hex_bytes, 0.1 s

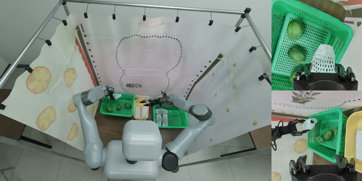R 90 1208 583, -86 51 10, 51 86 3, 79. L -202 1305 714, 18 95 27, -28 -21 94, 62. Camera 1468, 2 85 52, 100 -2 0

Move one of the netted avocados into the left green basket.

7F680E80A8008008001CB86D7DA9257DC8368BC5D5
